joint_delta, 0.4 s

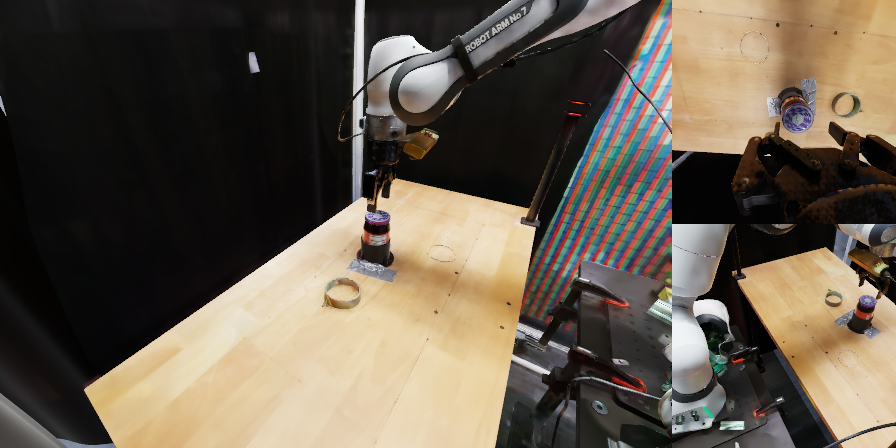R joints 9 28 1 -97 -1 126 0, 664 119 171, 0 0 -100, -18 98 0, 86. Camera 351 655 486, 56 -65 -52, -77 -64 -1

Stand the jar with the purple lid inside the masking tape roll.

R495526500505499521497499
